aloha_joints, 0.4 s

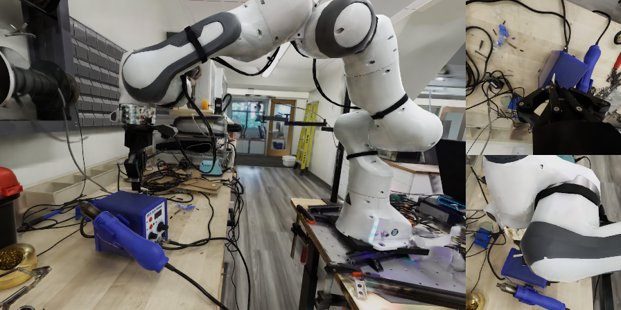R joints 31 35 -31 -92 24 124 -22, 691 80 166, 3 5 -100, -24 97 4, 6. Camera 417 566 361, 2 -98 -19, -100 -3 5
[0.547, 0.604, -0.543, -1.613, 0.424, 2.164, -0.391, 0.07]

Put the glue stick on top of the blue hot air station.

[0.590, 0.618, -0.554, -1.586, 0.385, 2.122, -0.290, 0.00]
